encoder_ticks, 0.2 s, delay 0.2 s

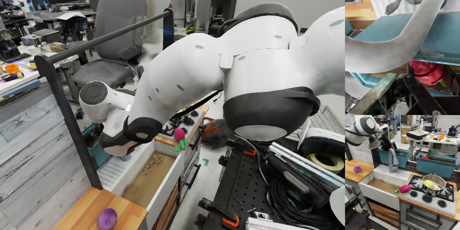R joints 29 75 -35 -70 4 159 24, 825 23 144, 43 -37 -82, 14 93 -35, 44. Camera 282 445 695, 39 -70 -60, -87 -49 0
2381,2900,1653,1247,2092,3860,2318,44

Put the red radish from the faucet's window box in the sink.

2446,2815,1624,1073,2083,3987,2309,3
